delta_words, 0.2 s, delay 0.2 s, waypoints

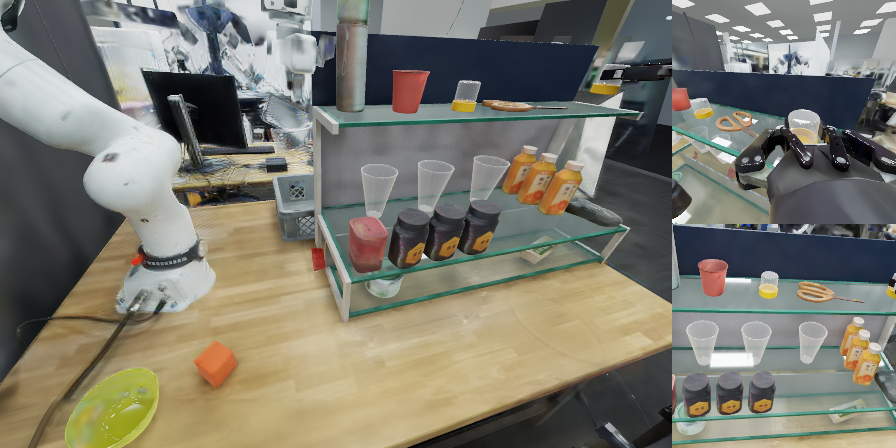R 690 27 754, -59 12 80, 80 -1 59, 50. Camera 537, 1 55 84, 100 -3 0

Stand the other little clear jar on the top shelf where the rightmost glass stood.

R right 10 down 40 away 47 tipnear 1 ccw 2 close 40
